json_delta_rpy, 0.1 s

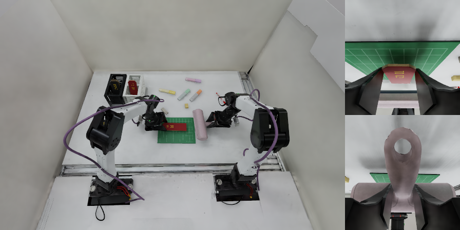R 305 -216 56, -1 34 -94, -100 -2 1, 29. L 318 43 30, -3 -28 -96, 100 -8 -1, 49. Camera -110 19 852, 52 -3 -85, -4 -100 0

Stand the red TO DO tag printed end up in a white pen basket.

{"right": {"grip": 0.00}, "left": {"position": {"x": 8.3, "y": 1.1, "z": 15.4}, "rotation": {"roll": -0.1, "pitch": -3.8, "yaw": -1.9}, "grip": 0.44}}
